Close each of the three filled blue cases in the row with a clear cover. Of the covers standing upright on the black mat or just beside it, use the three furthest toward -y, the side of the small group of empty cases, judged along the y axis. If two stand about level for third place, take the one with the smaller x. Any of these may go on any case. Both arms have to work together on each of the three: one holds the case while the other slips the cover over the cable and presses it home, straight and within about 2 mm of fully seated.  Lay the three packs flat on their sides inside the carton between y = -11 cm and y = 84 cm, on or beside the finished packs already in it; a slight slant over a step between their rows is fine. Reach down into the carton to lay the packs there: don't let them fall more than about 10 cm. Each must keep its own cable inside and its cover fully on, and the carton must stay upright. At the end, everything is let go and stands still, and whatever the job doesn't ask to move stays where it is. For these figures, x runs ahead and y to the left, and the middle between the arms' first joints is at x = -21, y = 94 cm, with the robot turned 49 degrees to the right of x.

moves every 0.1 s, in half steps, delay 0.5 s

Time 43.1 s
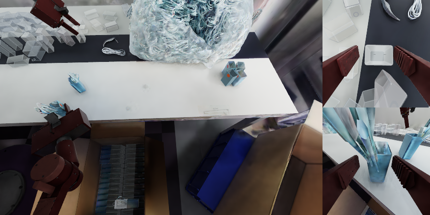C565 R400615303443530576580500560055e454548165 L391612417550586508516500401060e267558385

hold
R504502498
R508504497
R506502500500500500460 L500500500500500500460
R503500500500500500460 L500500500500500500460
R500500500500500500467 L500500500500500500460
R500500500501500499471 L500500500500500500460
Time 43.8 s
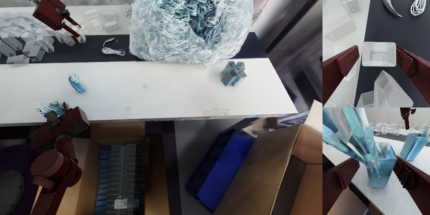C565 R399616304442530576580500560055e454549167 L391614416549587508516500401060e267559385

R500500500501498499471 L500500500500500500460
R500500500500500500471
R500498500 L500484500
R500496500 L499470499
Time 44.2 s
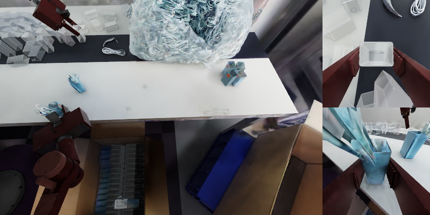C565 R400617304442531576580500561030e454549166 L391614416549587508516500401041e267559385

R500494500 L500444500
R500490500 L501426501
R500490500 L503410500
R500488500 L500402497
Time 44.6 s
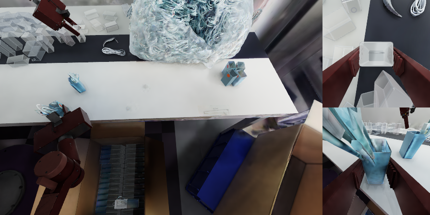C565 R400617304443530576580500560030e454549166 L391613416549587508516500401041e267558385

R500486500 L504416457501494499490
R500484500 L509434418501490499490
R500484500 L508450395501490501490
R500482503499502499490 L508458389501488501490
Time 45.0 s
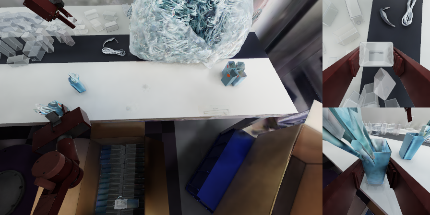C565 R400616304443530576580500560030e454549166 L391603416549587508516500401041e268555386

R497486503499506499490 L510460386501490499490
R496488504501506499490 L510460386500490500490
R496492504500506500490 L510466386500488500490
R497494503500506500490 L510468384501490499490e558502467
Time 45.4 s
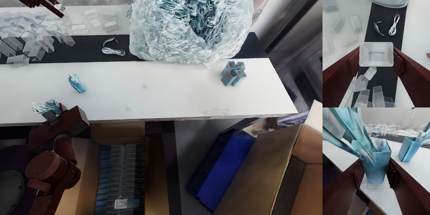C565 R400612304443530576580500560030e455547165 L392584404549586511522500402041e270549388

R497496503500504500490 L510474384501490501490
R497498503500504500490 L512480379501490501490
R497496503 L512484379501490499490
R499496501500502500490 L510488378500490500490
